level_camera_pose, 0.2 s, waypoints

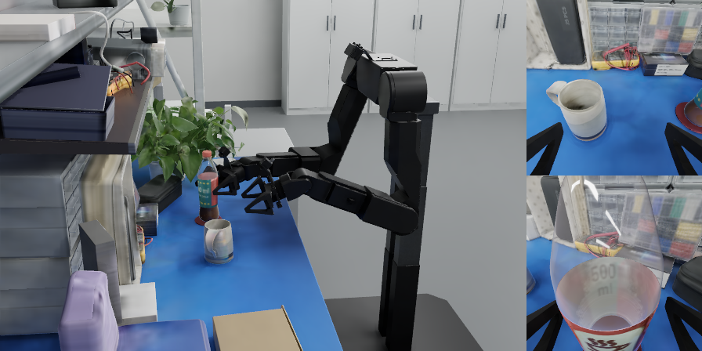R -180 681 1757, -76 19 -62, -63 1 78, 99. L -46 649 1560, -93 34 -11, -12 -2 99, 99. Camera 795, 0 34 94, 100 0 0
R455670689424519438437501578099 L489662640407534489488498599099

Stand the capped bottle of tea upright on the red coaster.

R456668691424517438437500577100
